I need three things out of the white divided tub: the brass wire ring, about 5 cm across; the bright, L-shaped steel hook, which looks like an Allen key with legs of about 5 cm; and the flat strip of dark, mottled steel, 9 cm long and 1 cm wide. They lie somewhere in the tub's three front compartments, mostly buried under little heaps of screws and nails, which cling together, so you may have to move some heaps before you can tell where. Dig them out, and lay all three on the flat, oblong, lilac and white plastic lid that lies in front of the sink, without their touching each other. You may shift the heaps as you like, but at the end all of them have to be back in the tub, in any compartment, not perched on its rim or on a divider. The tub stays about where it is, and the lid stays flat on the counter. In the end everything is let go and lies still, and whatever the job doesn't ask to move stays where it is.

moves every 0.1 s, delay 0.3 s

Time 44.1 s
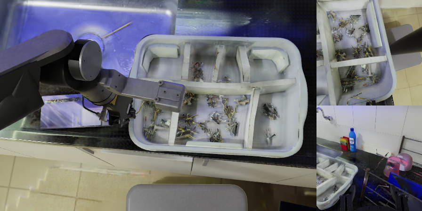C575 R605657280465525590593497537070e592687168 L471697299520598493478497403003e393615257

L446535499499497499498
L468530499
L491522498
L500512498e498510503
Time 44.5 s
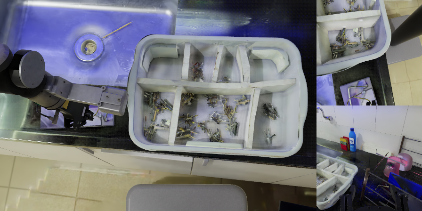C575 R605657280465525590593497537070e592687168 L447706301520598494479498402003e382624244

L500506498e498509502
L502502498
L500502499
L500501499
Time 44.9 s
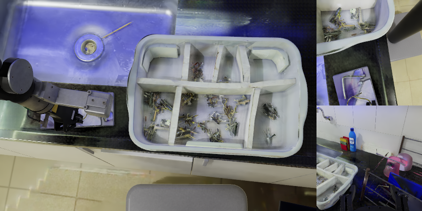C575 R605657280465525590593497537070e592687168 L441713301521598494481498402003e379629241

L500501499
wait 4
L501503499500501500498
L501506499
L501508499500501500498
L501508498499502500498
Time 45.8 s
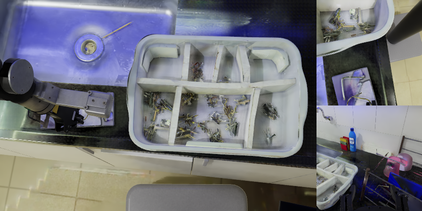C575 R605657280465525590593497537070e592687168 L442714300521597493481497402003e379630241

L500505499500501501514e499507502
L499502500500500501511e499507500
L501500499500500499508
hold
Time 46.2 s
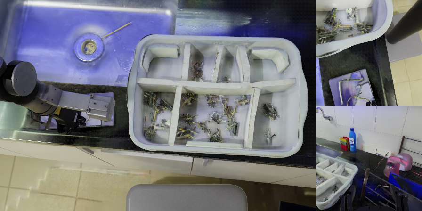C575 R605657280465525590593497537070e592687168 L442716300521597493479497402004e379630242

hold
hold
L501494499
L500487499
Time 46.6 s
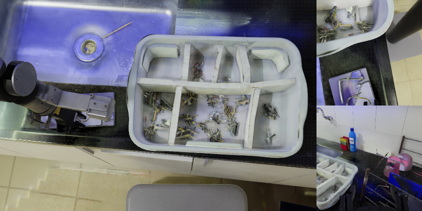C575 R605657280465525590593497537070e592687168 L442716300521597493479497402013e378632242

L504476502500500500520
L508470504501500500520
L509467506501500500513
L509468505
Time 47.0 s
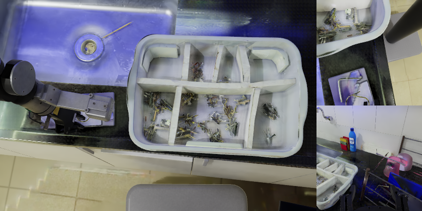C575 R605657280465525590593497537070e592687168 L442713299521597492479496402017e378631241

L505480505
L501492504
L499498502
L500498501
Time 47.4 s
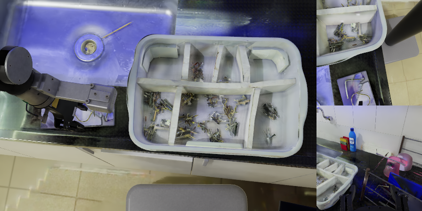C575 R605657280465525590593497537070e592687168 L445702300521597491479496402033e380628242

L500498501
L500498501
hold
hold
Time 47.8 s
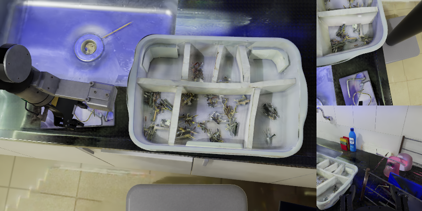C575 R605657280465525590593497537070e592687168 L445701301521597492480496402033e380628242

hold
hold
hold
hold
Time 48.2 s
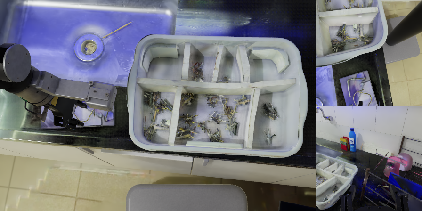C575 R605657280465525590593497537070e592687168 L445701301521597492480497402033e380627242

hold
hold
hold
hold
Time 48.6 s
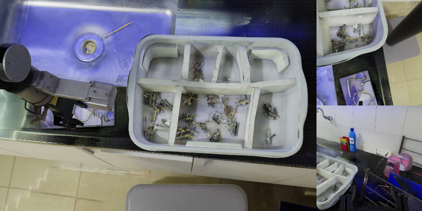C575 R605657280465525590593497537070e592687168 L445701301521597492480497402033e380627242

hold
hold
hold
hold
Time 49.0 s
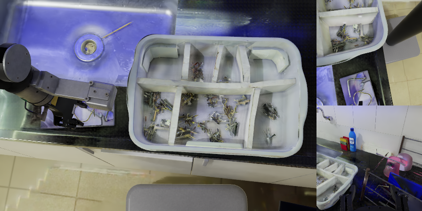C575 R605657280465525590593497537070e592687168 L445701301521597492480497402033e380627242

done
